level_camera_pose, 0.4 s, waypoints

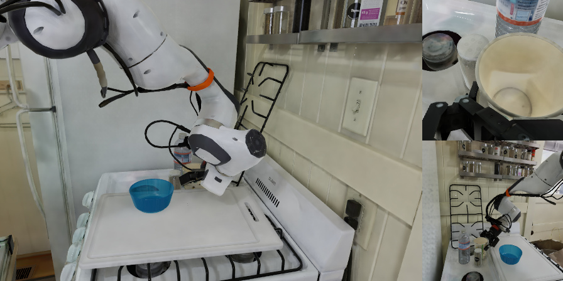R -33 422 841, -43 62 66, 83 0 55, 86. Camera 490, 1 32 95, 100 -5 0
R492605460457562566583500555086

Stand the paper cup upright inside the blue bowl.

R491605460456562565583500556081
